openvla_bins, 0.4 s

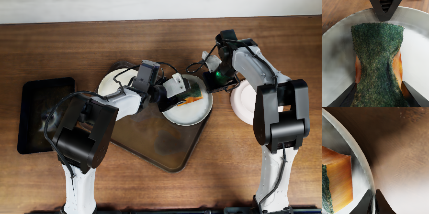R 169 -59 938, -20 39 90, 91 -27 32, 4. L 68 -39 934, 74 1 67, 29 90 -32, 43. Camera 890, -2 -38 -93

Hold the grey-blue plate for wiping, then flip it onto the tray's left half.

127 128 128 127 127 127 0 128 153 122 135 136 167 105
